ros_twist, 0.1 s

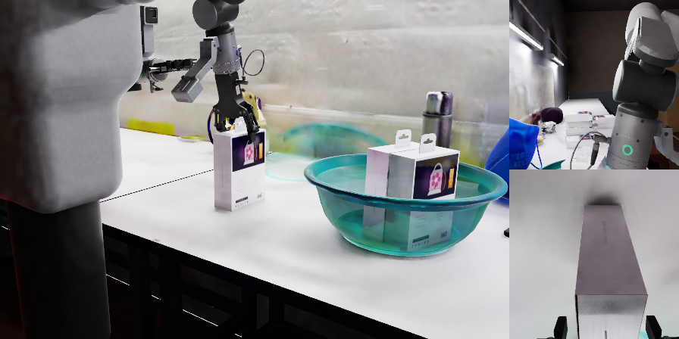R 405 -19 158, 26 0 -97, 2 100 0, 69. L 414 96 305, -3 -99 12, -100 2 0, 69. Camera -368 -654 333, 77 59 -25, 61 -80 0

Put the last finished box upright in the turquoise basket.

right_twist: {linear: {x: -0.004, y: 0.004, z: 0.002}, angular: {x: 0.00, y: 0.00, z: 0.00}}
right_gripper: {position: 0.066}
left_twist: {linear: {x: 0.000, y: 0.000, z: 0.000}, angular: {x: 0.00, y: 0.00, z: 0.00}}
left_gripper: {position: 0.070}
